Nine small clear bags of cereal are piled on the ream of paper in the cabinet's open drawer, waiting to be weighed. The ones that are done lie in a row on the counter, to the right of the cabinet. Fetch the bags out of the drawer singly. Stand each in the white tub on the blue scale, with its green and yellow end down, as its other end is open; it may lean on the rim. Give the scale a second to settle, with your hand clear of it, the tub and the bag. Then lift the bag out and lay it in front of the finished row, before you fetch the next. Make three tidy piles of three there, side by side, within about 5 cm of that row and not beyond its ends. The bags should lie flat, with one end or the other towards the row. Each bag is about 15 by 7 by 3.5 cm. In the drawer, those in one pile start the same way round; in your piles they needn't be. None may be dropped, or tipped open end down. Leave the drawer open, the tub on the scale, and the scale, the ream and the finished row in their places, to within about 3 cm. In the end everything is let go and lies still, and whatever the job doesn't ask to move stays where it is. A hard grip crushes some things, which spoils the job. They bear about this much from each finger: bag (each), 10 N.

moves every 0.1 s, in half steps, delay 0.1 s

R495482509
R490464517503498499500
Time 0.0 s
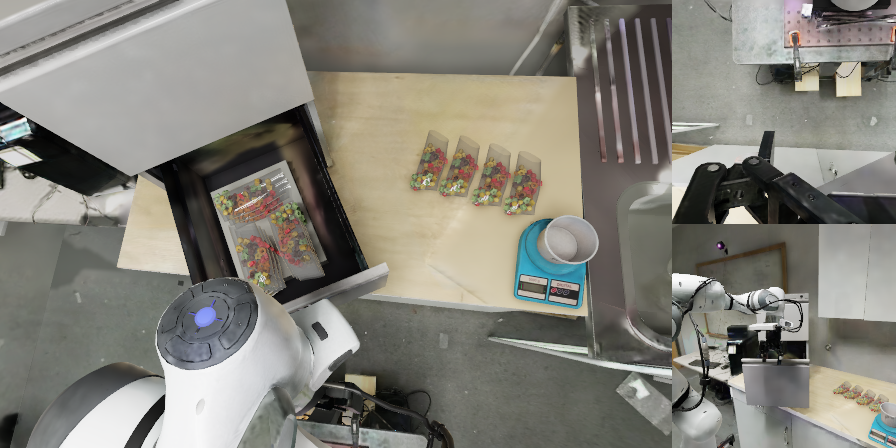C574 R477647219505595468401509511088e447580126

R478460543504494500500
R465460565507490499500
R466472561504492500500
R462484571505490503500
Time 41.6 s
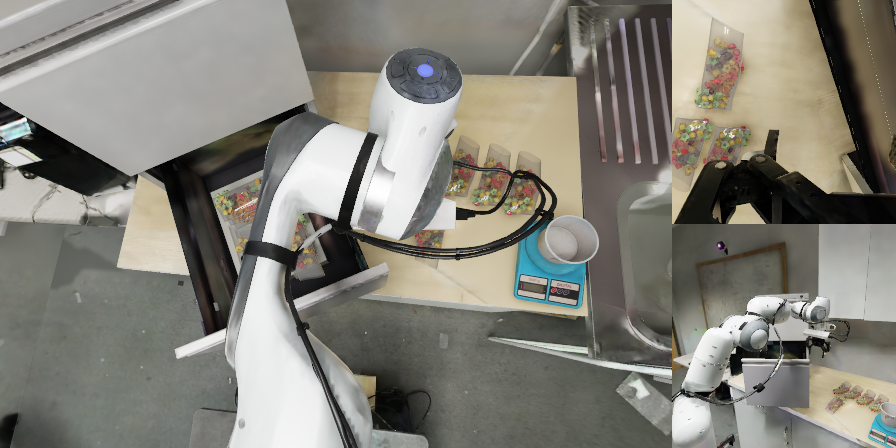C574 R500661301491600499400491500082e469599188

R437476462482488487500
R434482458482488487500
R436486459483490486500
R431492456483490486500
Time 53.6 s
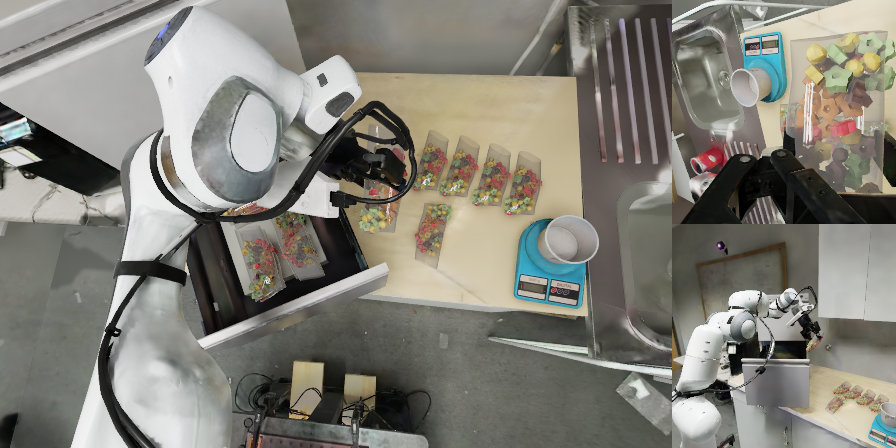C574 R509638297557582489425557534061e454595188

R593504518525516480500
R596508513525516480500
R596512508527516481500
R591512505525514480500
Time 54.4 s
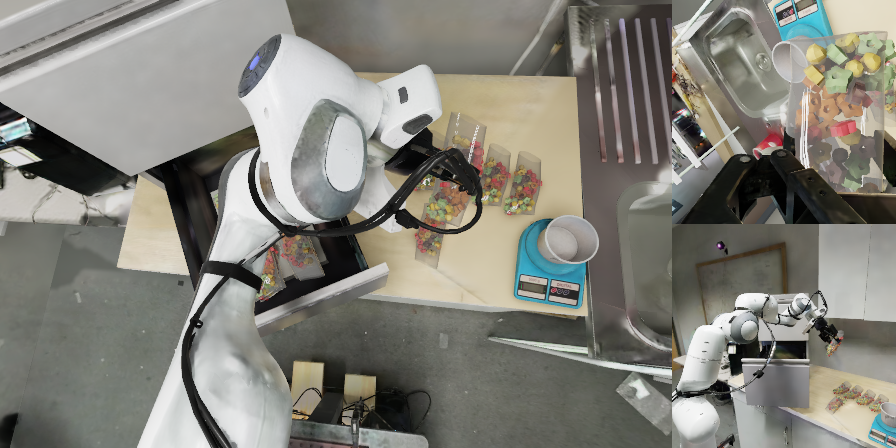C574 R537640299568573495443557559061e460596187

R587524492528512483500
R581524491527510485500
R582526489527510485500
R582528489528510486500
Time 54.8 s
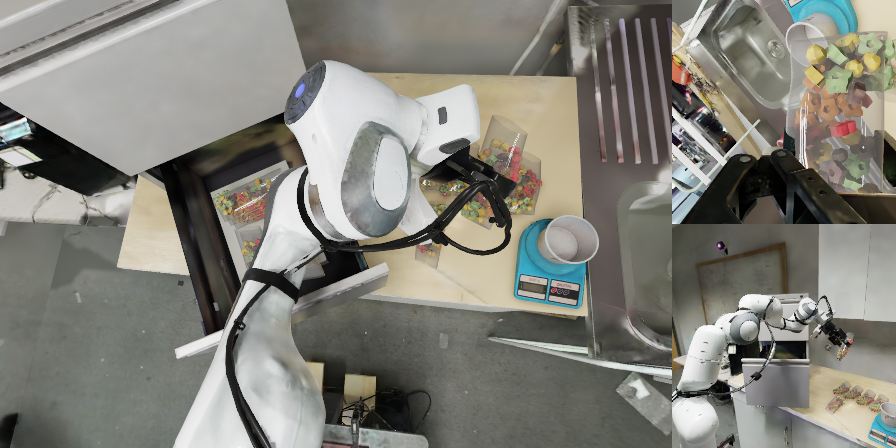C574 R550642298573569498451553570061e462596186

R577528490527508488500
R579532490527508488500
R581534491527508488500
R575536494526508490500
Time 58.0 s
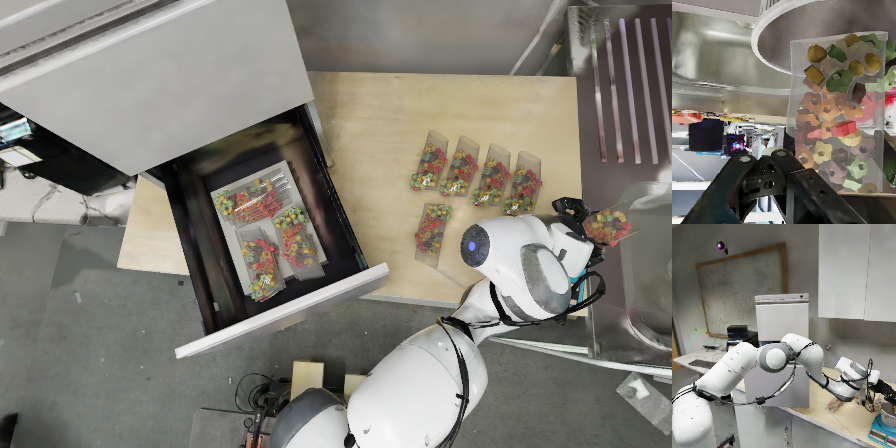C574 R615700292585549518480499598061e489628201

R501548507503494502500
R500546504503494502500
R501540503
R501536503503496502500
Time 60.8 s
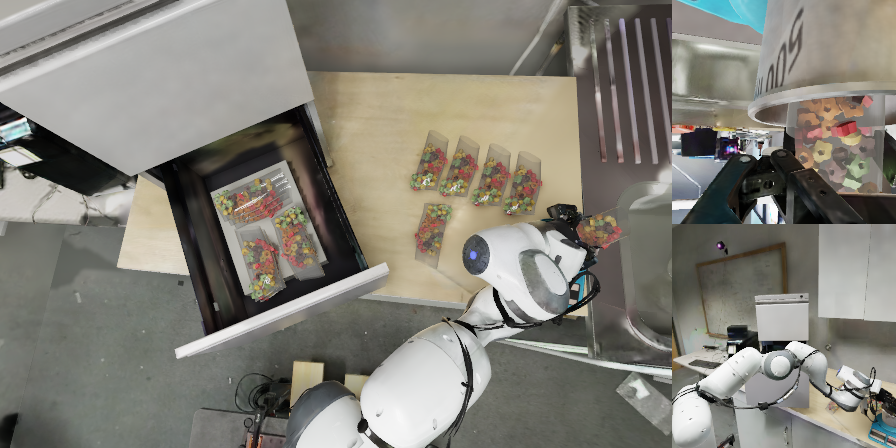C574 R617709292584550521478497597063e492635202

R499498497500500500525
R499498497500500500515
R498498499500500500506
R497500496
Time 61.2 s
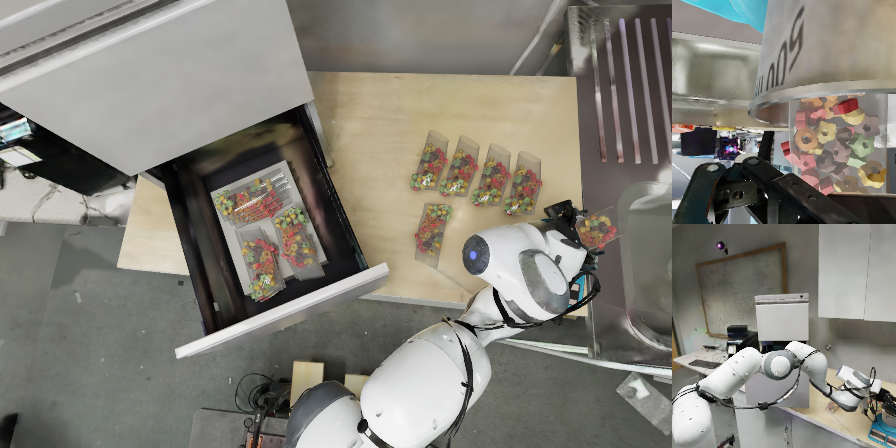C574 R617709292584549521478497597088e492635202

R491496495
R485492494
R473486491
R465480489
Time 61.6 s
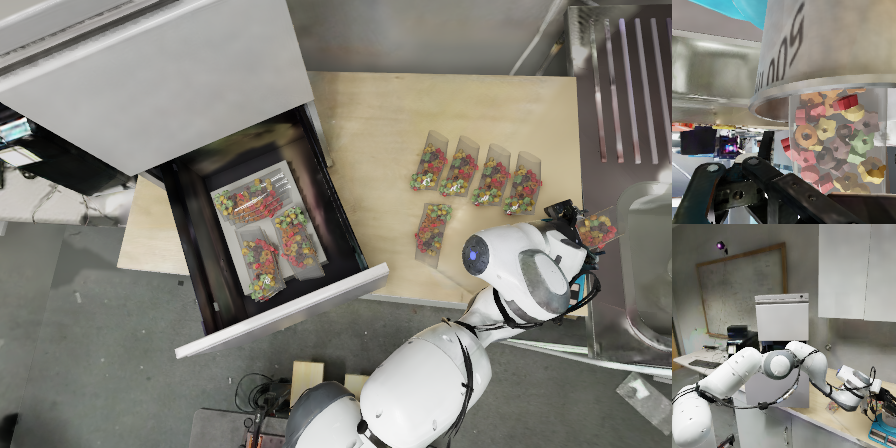C574 R617708292585549521477497597088e491634202

R455476486
R450472483
R447464479488494493500
R444454478474488485500
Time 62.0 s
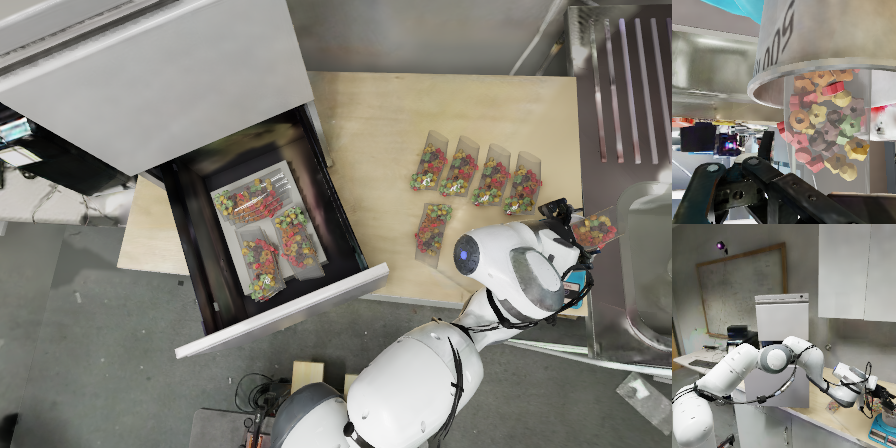C574 R611704292585548521476499597088e487628203

R444448478463484479500
R443446475460482477500
R458460476428470473500
R474478476402458470500
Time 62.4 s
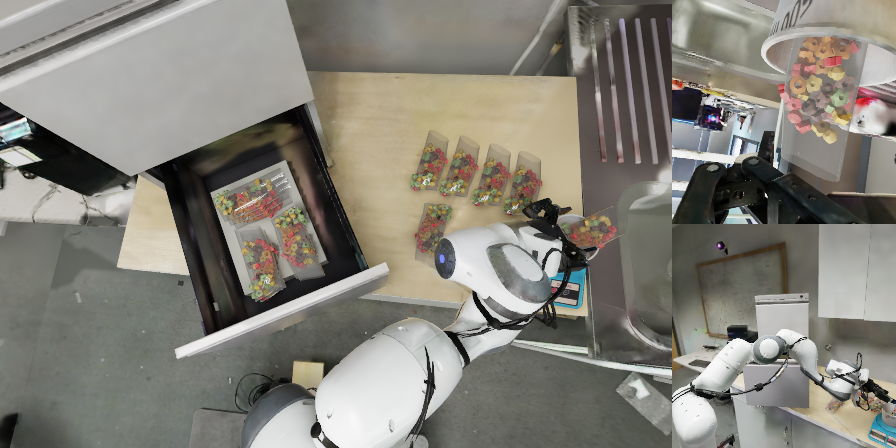C574 R604696291588541523466522591088e480622203

R488490480414466477500
R496496482401460476500
R500496488387452473500
R498496492373446469500
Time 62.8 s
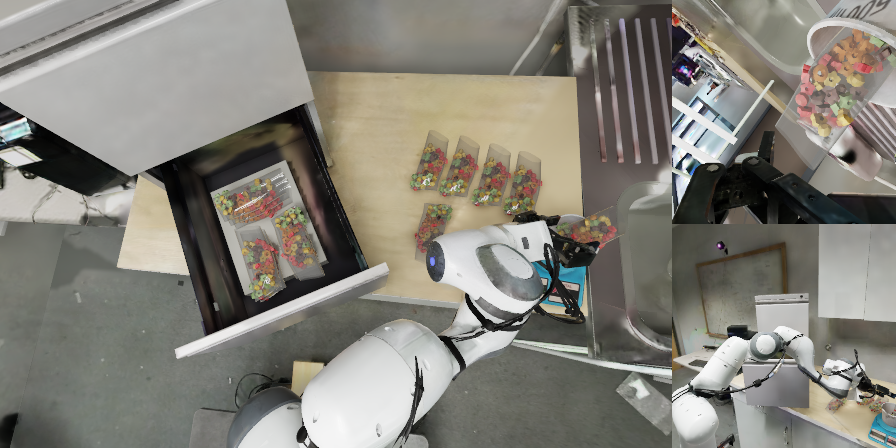C574 R603696290589541522455566561088e477619203

R498494495401458476500
R498496495395456475500
R498496495382450473500
R498496495373444469500
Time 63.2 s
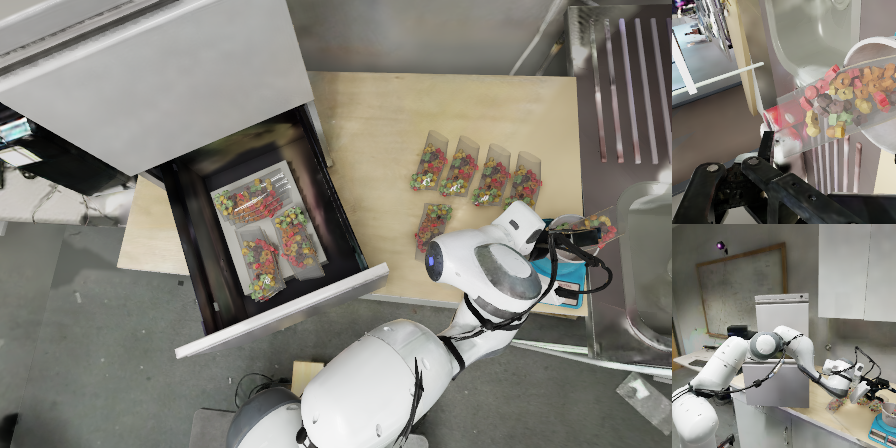C574 R603695290589540521458591504088e477619203

R498496495403458477500
R498494495396456476500
R499496493384450474500
R498496495373446472500
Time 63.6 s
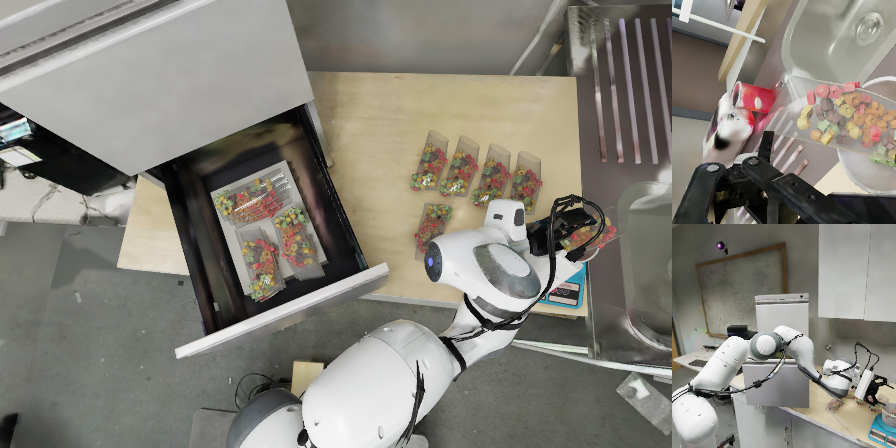C574 R603695290589540521476581446088e478619202

R500496496400458478500
R500496496396454476500
R503506495412462480500
R506516497428470485500
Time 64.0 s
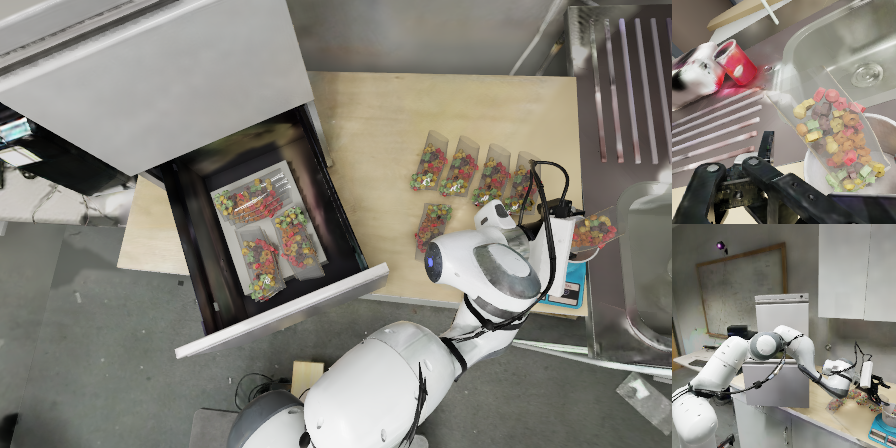C574 R603695290589540521503543410088e478619202

R506514497455482491500
R509518500465486492500
R511522501470488492500
R511526504470488492500
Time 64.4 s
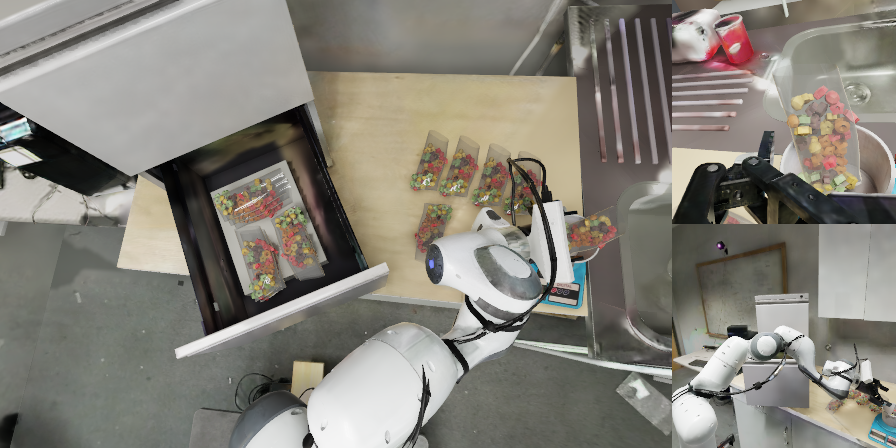C574 R603697289589541521513522403088e479619202

R513526505472488493500
R514526508472488493500
R516524512473488491500
R515518513477490492500
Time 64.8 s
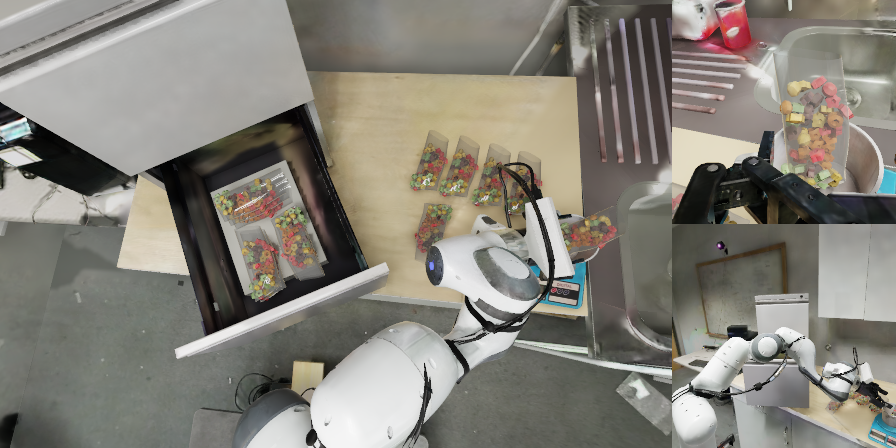C574 R603701288589541521519508402088e479620202

R515514513485492494500
R514508515491496495500
R514504512
R513502514
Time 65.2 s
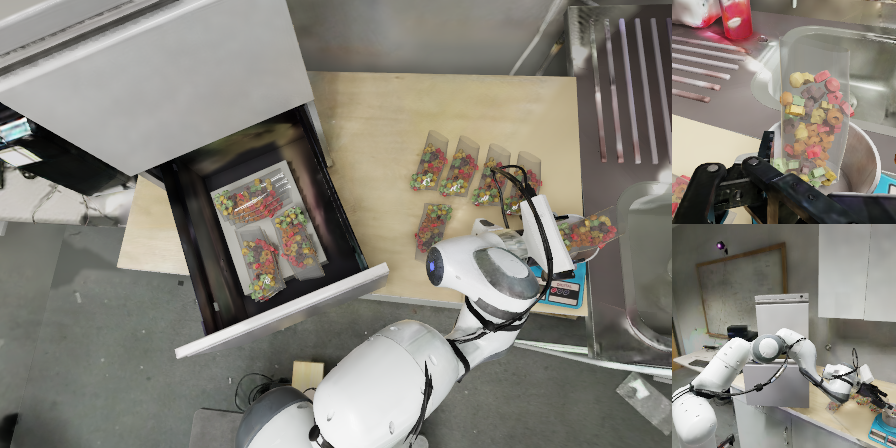C574 R604702288589541521522502402088e480622203

R512504511
R510504510
R508506507
R504504505
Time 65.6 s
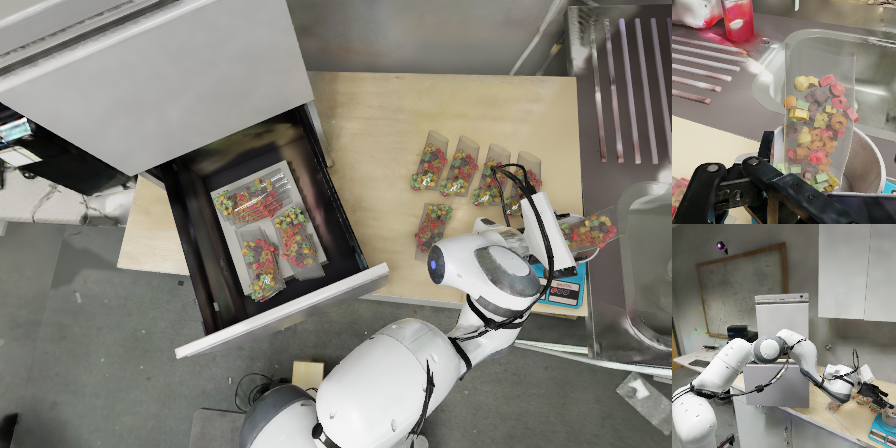C574 R605702289589540521523501403088e481623203

hold
hold
hold
hold
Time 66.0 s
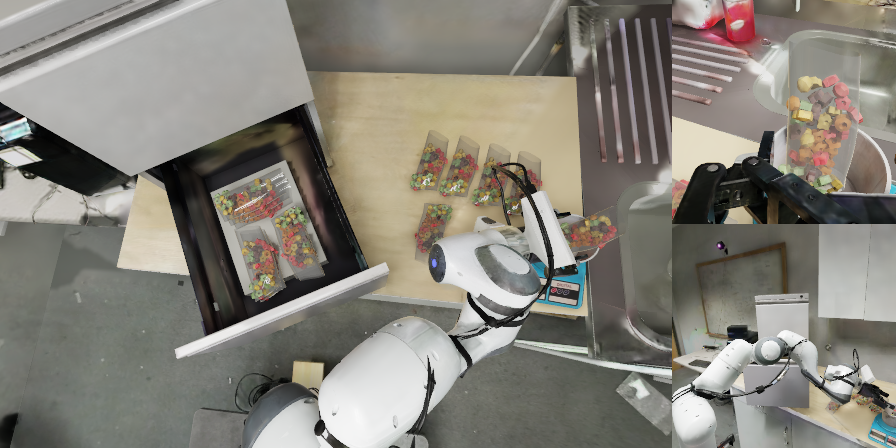C574 R606702290589540521522501403088e481624203

hold
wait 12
R507502499503494499500
R516506504504488497500
R532512509504488497500
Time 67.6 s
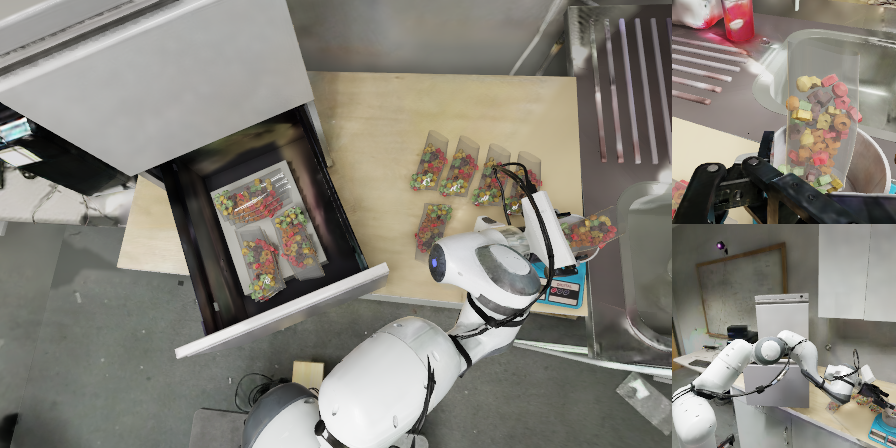C574 R606702290589540521523500403088e482624203

R545520514504490497500
R539520520505492498500
R540522527504492497500
R537524532504492500500
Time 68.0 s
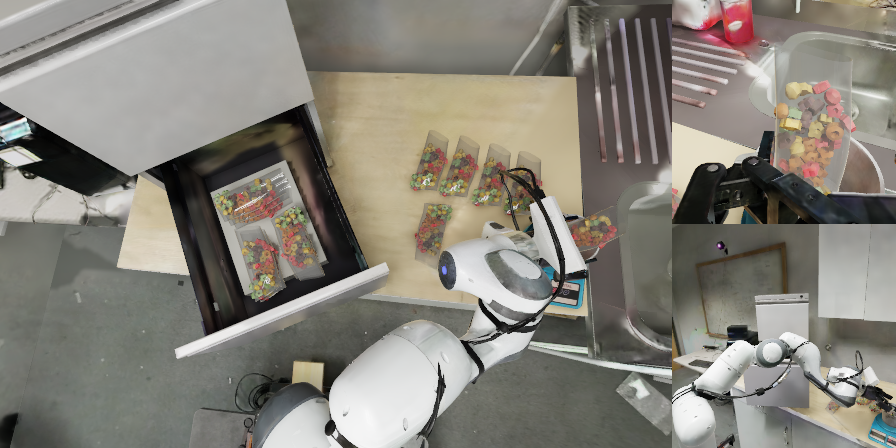C574 R611704288589539522524500403088e485627203

R535522536504492500500
R528518532504494500500
R526518531503494499500
R523516529502494501500
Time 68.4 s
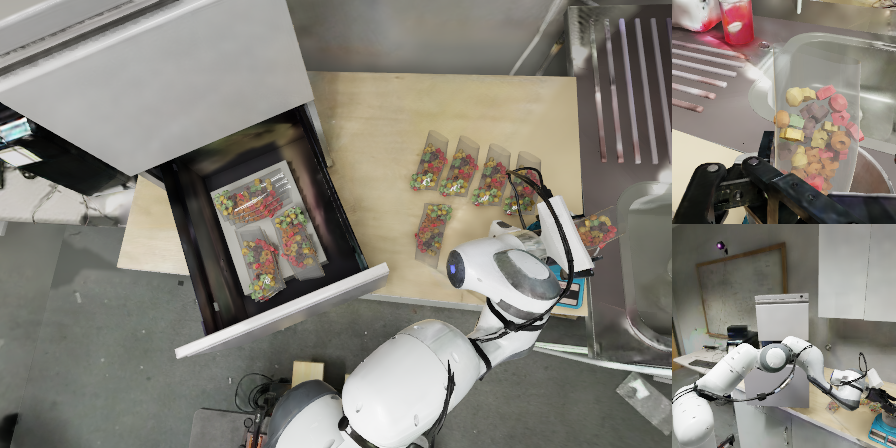C574 R615706290589539523524501403088e488631203

R523516529502492501500
R524516527502494501500
R525516525503494499500
R522516526503494499500
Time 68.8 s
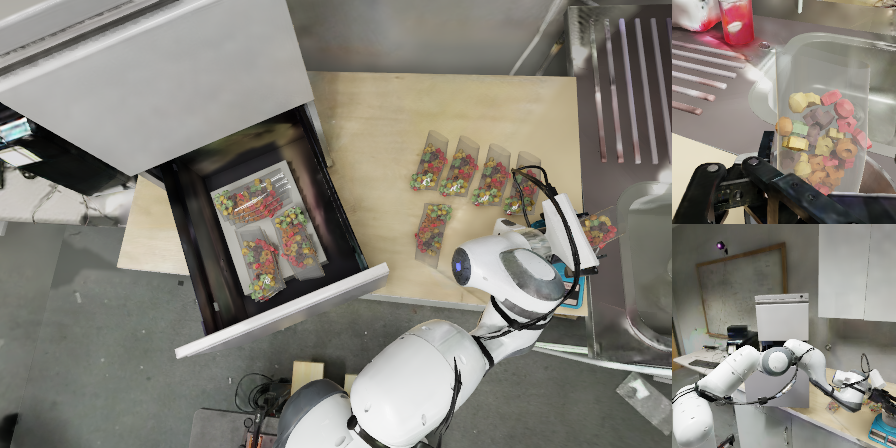C574 R617707291589539523524501403088e490634203

R517516523503492499500
R511514522502492501500
R506512522502494501500
R504510521502494501500
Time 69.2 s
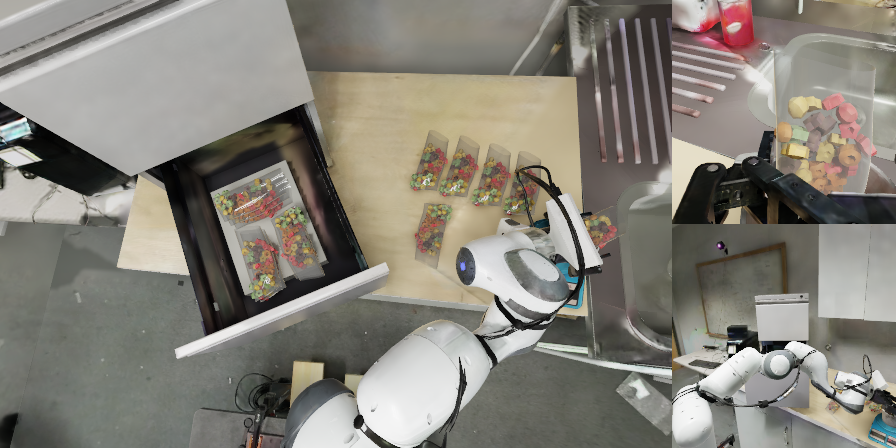C574 R619707291589539523525501403088e492636203

R503508520502494501500
R503508520502494501500
R503510515
R503508511
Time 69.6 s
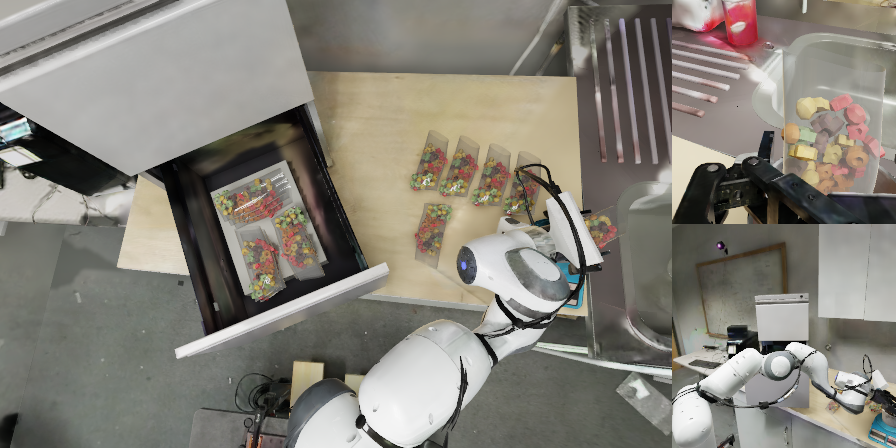C574 R619708293589539525526502404088e492637203

R503504506
hold
hold
hold
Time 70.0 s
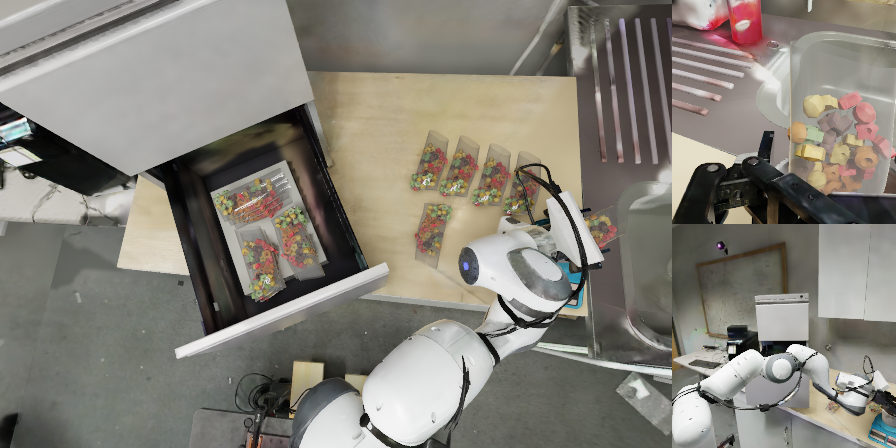C574 R620709294588539526527502404088e493639203

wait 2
R497500496
R497500496
R497500496
R497500496500500500472
R497500496500500500472
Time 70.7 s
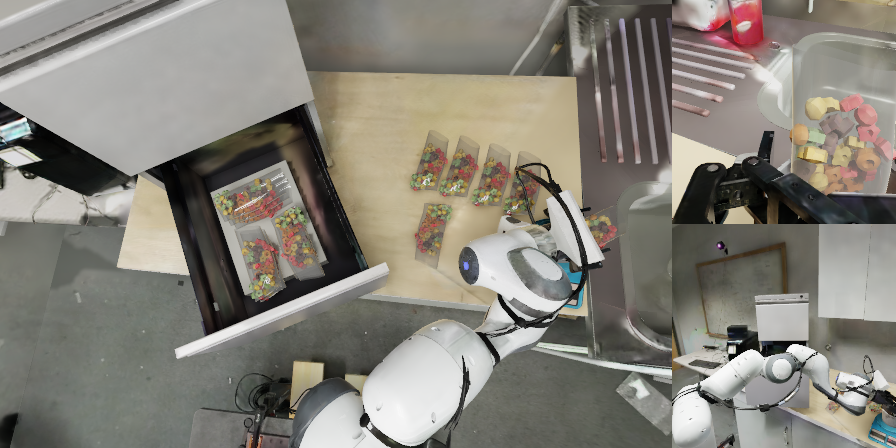C574 R620708294588539526527502404086e493639203

R496500495500500500475
R496500495500500500485
R496500495500500500495
R496500495
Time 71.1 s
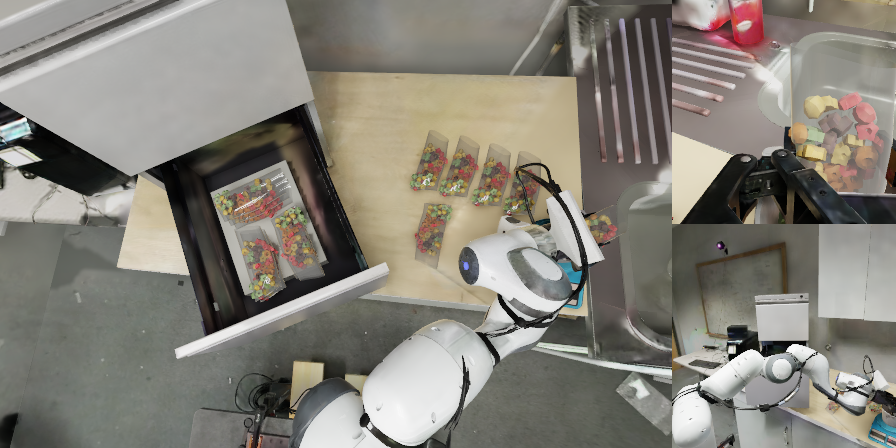C574 R620709294588539526528502404060e493639203

R494488494
R493478496
R490448494
R489420496
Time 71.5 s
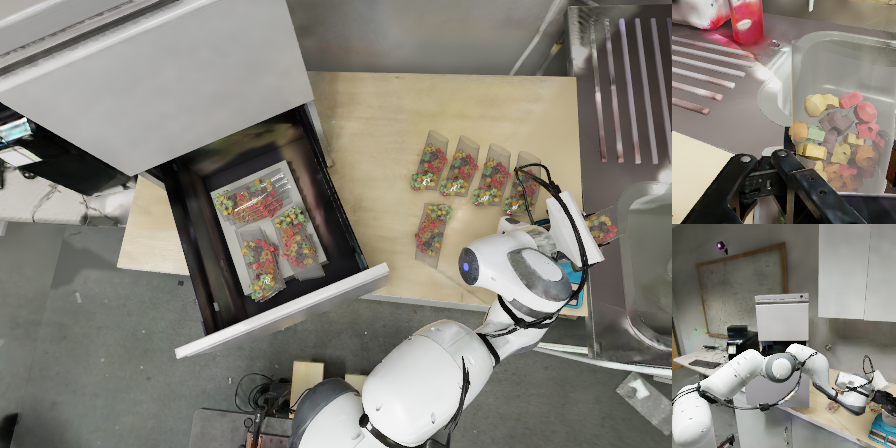C574 R619707294588539526528502404060e493637202

R485384494
R482360492
R483394490
R484440488
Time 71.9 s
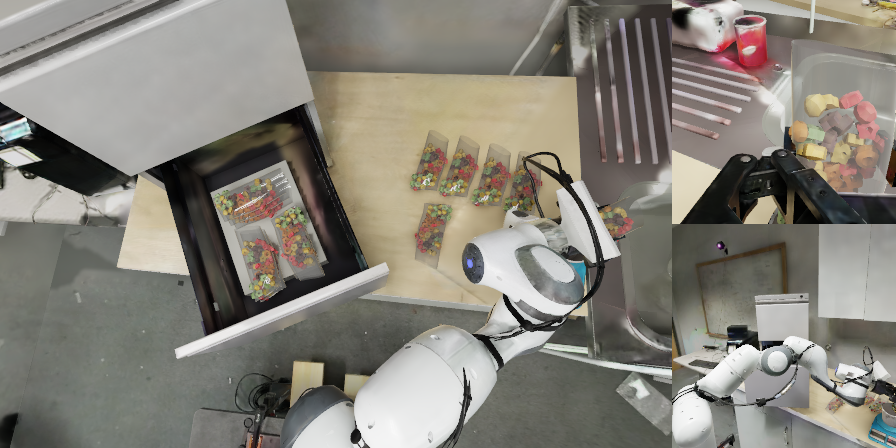C574 R619689294589537528528503404060e491630200

R485484489495502504500
R489508491495502504500
R491512495
R495504497
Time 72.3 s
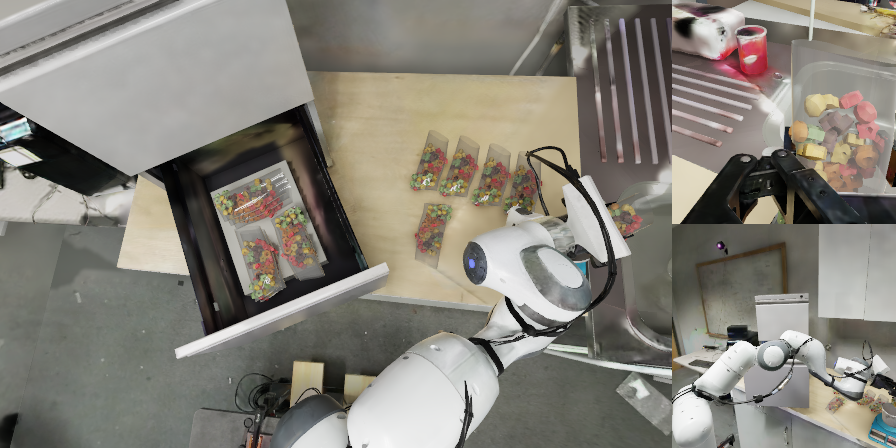C574 R617688293588538527528502404060e489625199

R498496499
R501492498
R502492497
R502494497
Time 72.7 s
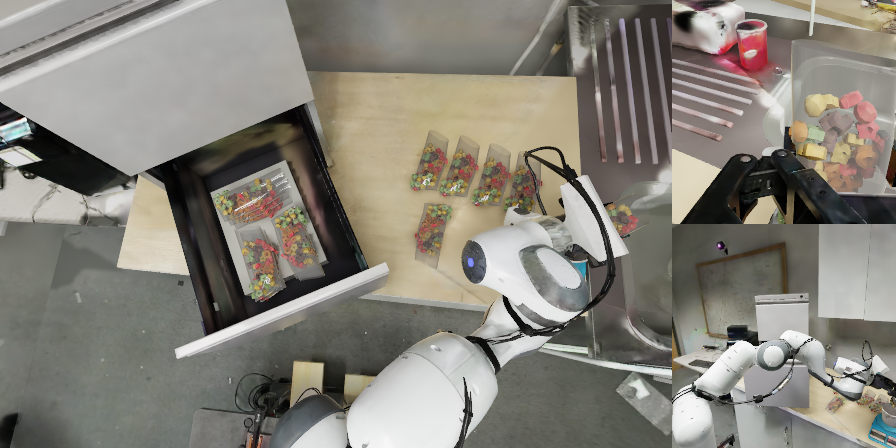C574 R617687293588539527528502404060e489625199

R502498497
hold
hold
hold
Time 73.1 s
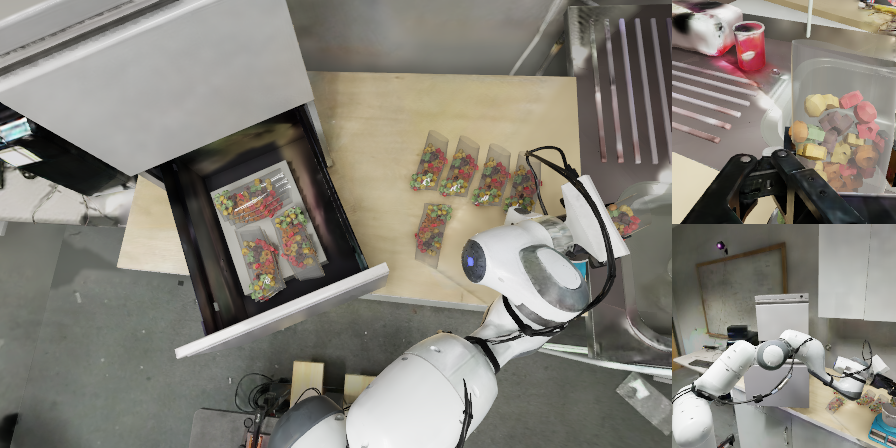C574 R617687293588539526528502404060e489624199

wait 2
R500466504508502502500
R500432509513502505500
R497430514527504513500
R495442518538504519500
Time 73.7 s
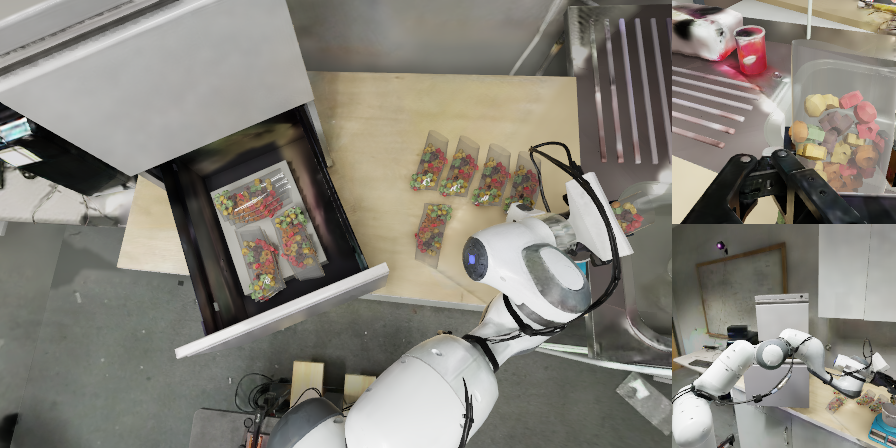C574 R616681294588539527526508404060e489622198

R494478519544504525500
R492508523547504527500
R489526524550506530500
R488532525550508533500
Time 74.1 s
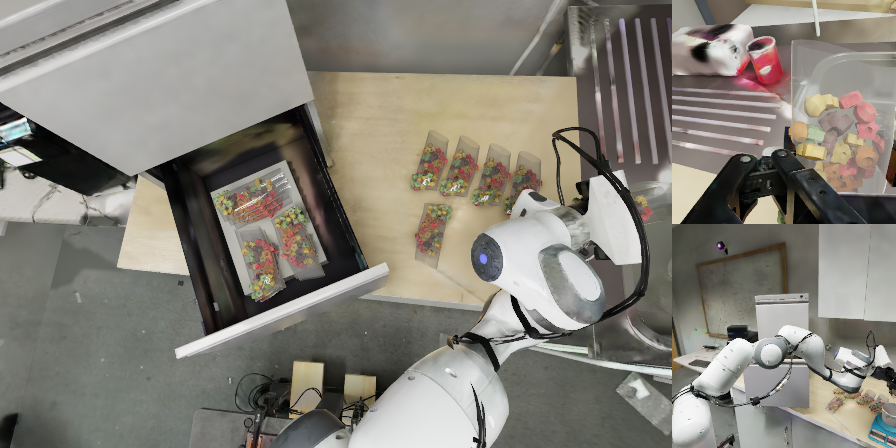C574 R615678297584543532520531407060e490620195

R487534527549508535500
R487536527549510535500
R485536526548510536500
R484538525547512538500
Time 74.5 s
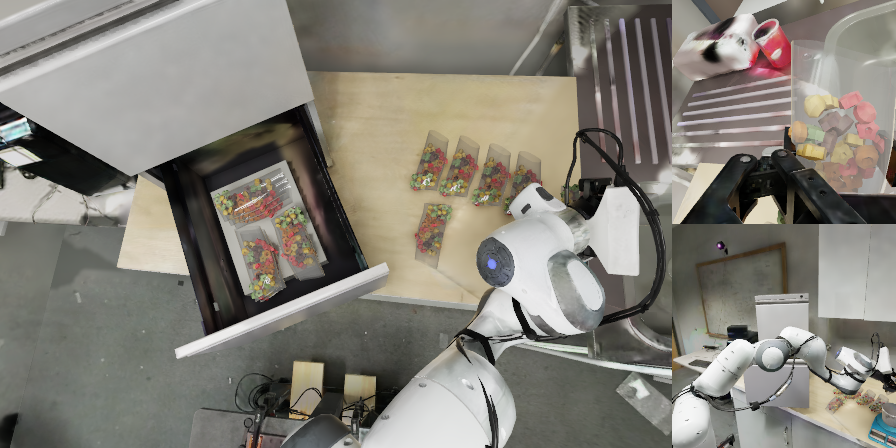C574 R612681300578549538507553416060e493621194

R483538522545514539500
R481538521544514541500
R480536519541516541500
R480534516540518543500
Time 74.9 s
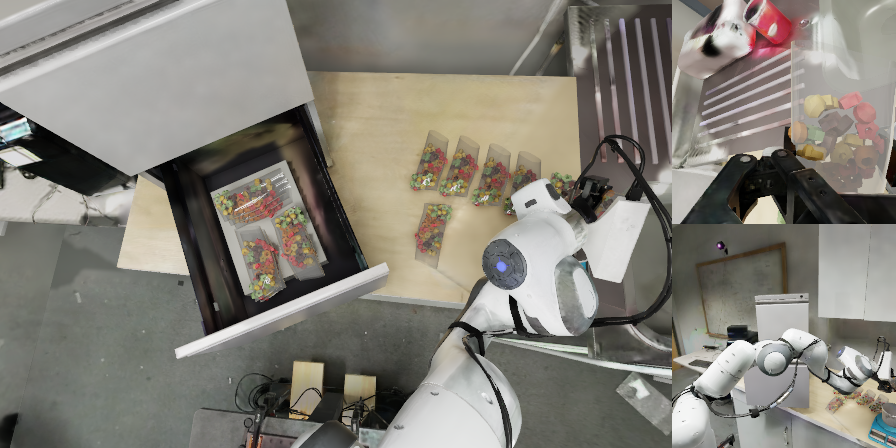C574 R608686303570557543489568428060e495621192

R477534512535520543500
R477532508533522544500
R475532504527524545500
R472532500525526546500
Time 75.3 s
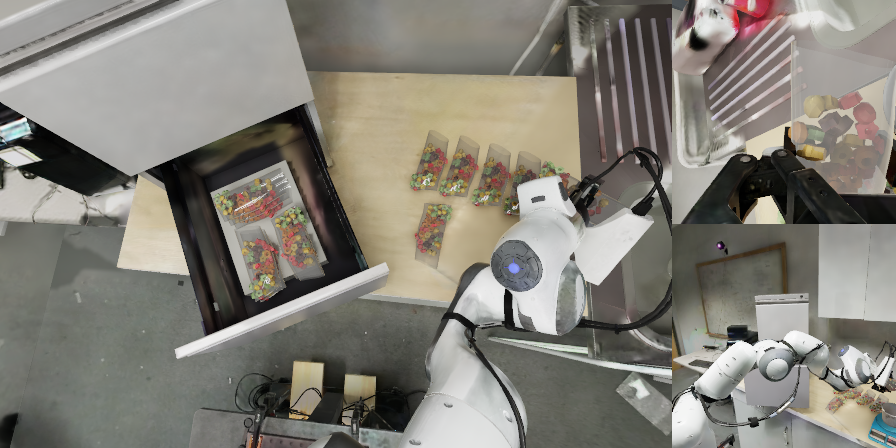C574 R602690306561564547466574442060e498621189

R471528495522526547500
R470526492520528546500
R468524487516530546500
R469522482513532546500
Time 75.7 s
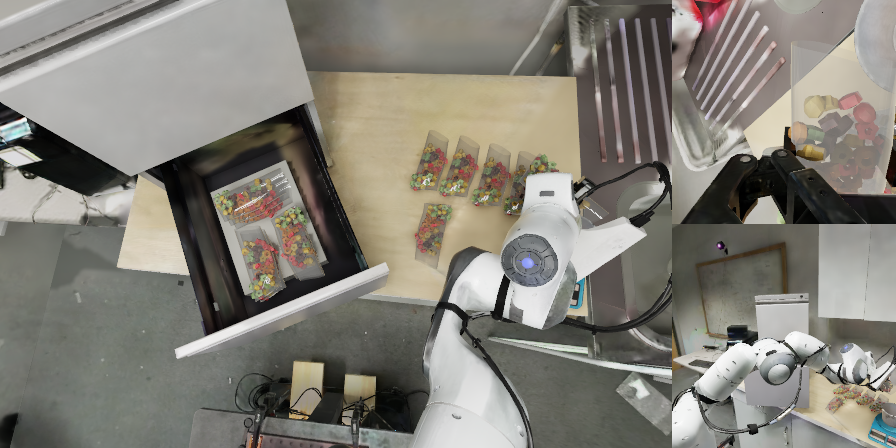C574 R596693308550573547443568455060e499621187

R465522480510536547500
R466520479510538547500
R465520476506540547500
R465520473504540546500
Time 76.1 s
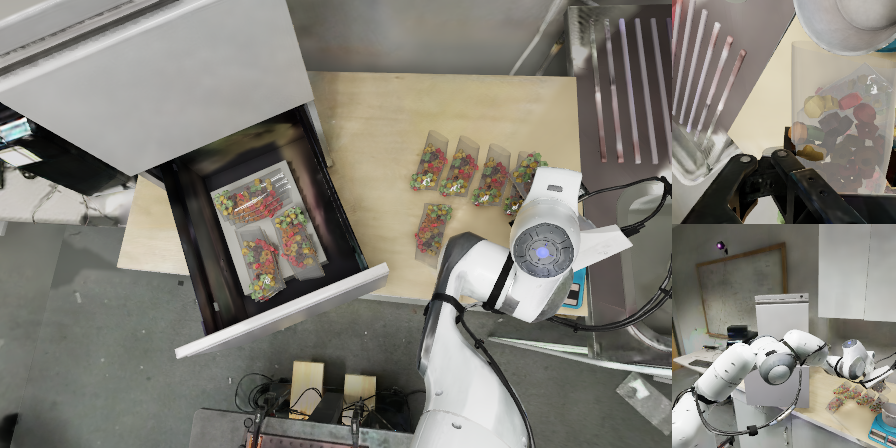C574 R588696308537582544422553467060e499619186

R466520471502542545500
R466518471501544544500
R465520469499546543500
R464520470495548541500
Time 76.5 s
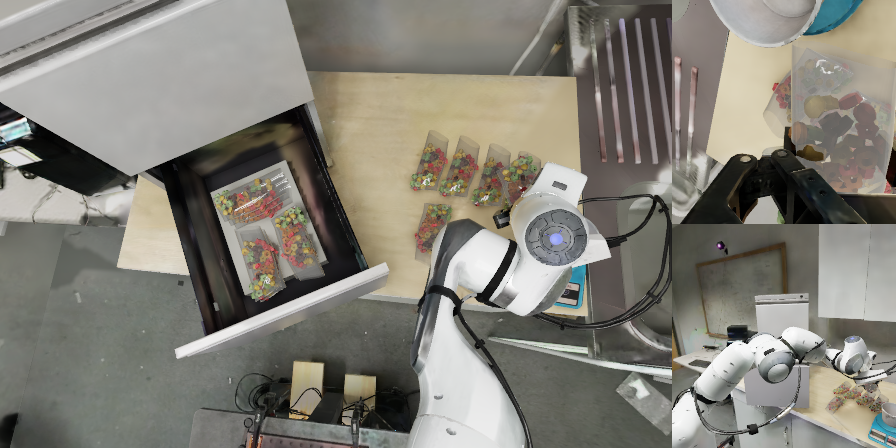C574 R578699306524589538407533482060e498617186

R464522470494548540500
R463524472492550539500
R464526475489550535500
R464528475488550534500
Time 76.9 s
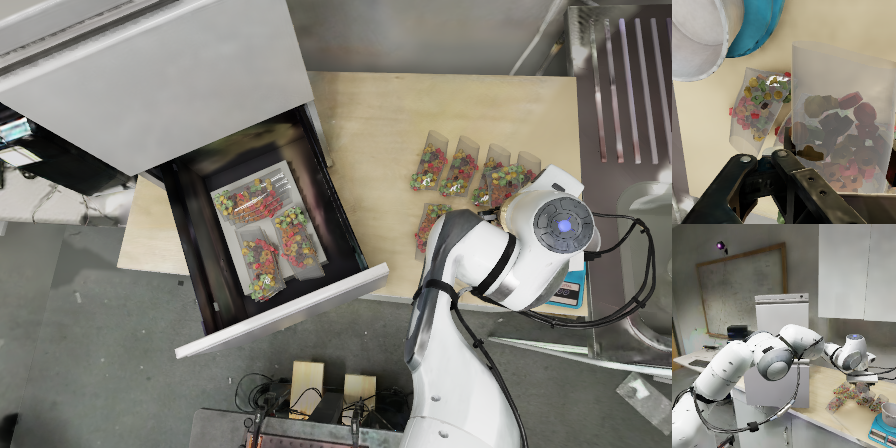C574 R568702303511595530401511499060e496616186

R464538475484552532500
R465550473483552530500
R488540480487542518500
R502558480490532510500
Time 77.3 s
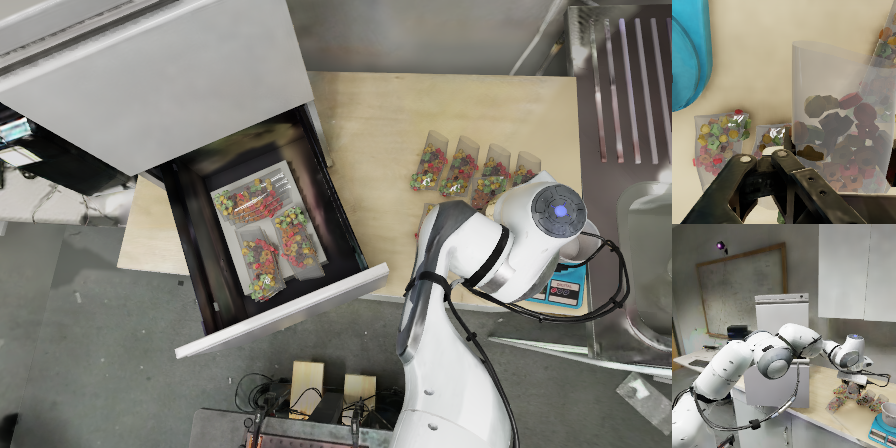C574 R557707300499598522402495518060e495616187

R510578478493526505500
R514588476494522503500
R517596470497518501500
R521592471499516497500
